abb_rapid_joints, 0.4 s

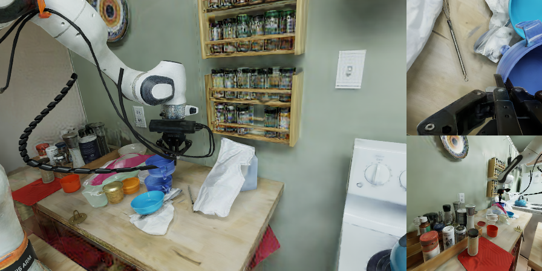R joints -4 7 -6 -129 7 132 -43, 511 -76 138, -6 8 -100, -46 88 10, 3. Camera -82 -608 527, 78 52 -35, 53 -84 -8
MoveAbsJ [-3.7,7.4,-6.1,-128.7,6.7,132.3,-43.1], vmax, fine, tool0;
g_MoveTo 2.6;

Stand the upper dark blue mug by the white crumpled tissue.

MoveAbsJ [-3.7,7.7,-5.9,-128.3,7.8,132.2,-43.8], vmax, fine, tool0;
g_MoveTo 0.1;
